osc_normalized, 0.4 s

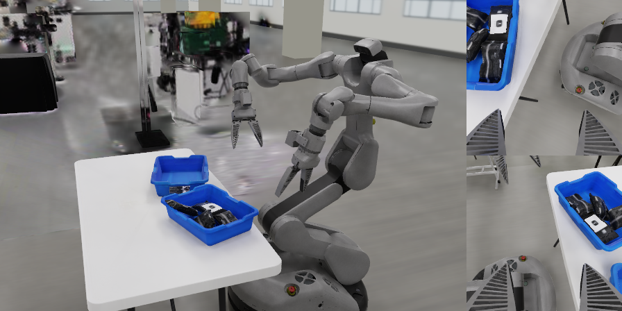R 277 28 206, 7 56 -83, 99 -12 0, 106. L 240 378 142, 25 -20 -95, -90 -40 -16, 119. Base. Camera 876 1702 808, -29 -89 -34, -95 30 0

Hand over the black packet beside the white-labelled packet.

[0.000, 0.000, 0.000, 0.000, 0.000, 0.000, -0.75, 0.000, 0.000, 0.000, 0.000, 0.000, 0.000, -0.98, 0.123, -0.003, 0.000]
